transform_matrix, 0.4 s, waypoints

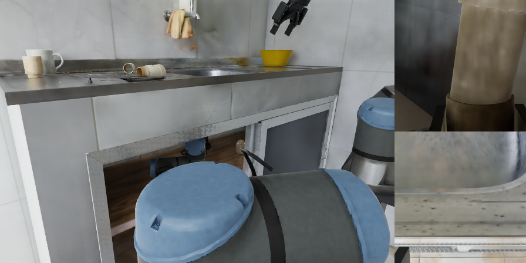R 381 -390 142, 49 0 -87, 0 -100 0, 87. L 717 -301 -238, 70 -71 5, 71 69 -16, 49. Camera -169 465 72, 73 -61 -30, -64 -77 0
right matrix: 0.871 0.000 0.490 0.381 -0.001 -1.000 0.000 -0.390 0.490 0.000 -0.871 0.142; gripper: 0.087
left matrix: -0.084 0.706 0.703 0.717 -0.147 0.689 -0.709 -0.301 -0.986 -0.163 0.046 -0.238; gripper: 0.049

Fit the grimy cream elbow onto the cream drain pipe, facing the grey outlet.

left matrix: -0.147 0.705 0.693 0.716 -0.038 0.697 -0.717 -0.303 -0.988 -0.132 -0.076 -0.244; gripper: 0.009
